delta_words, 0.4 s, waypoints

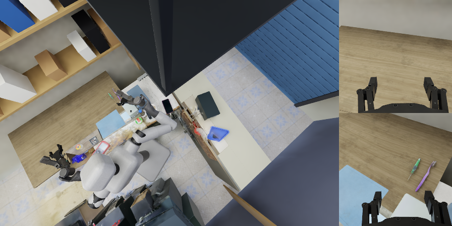R -451 1079 370, -83 50 24, 31 5 95, 66. L -962 1097 -51, -73 25 63, 65 -2 76, 72. Camera 1353, -1 97 23, 100 1 0

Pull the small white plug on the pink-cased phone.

R right 169 down 6 near 9 cw 9 tipleft 5 close 7
